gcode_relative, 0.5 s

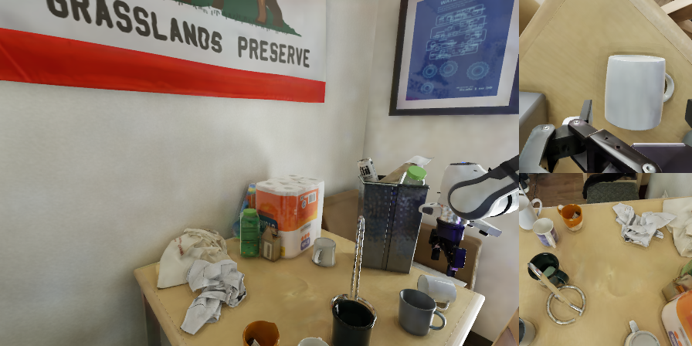R 473 -347 114, 1 -1 -100, -69 73 -1, 87. Camera 257 577 573, 77 -60 -21, -61 -79 2

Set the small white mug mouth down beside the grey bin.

G91 G1 X-17.3 Y-20.7 Z-12.5 A13.7 B-12.9 C-1.0 S87.8
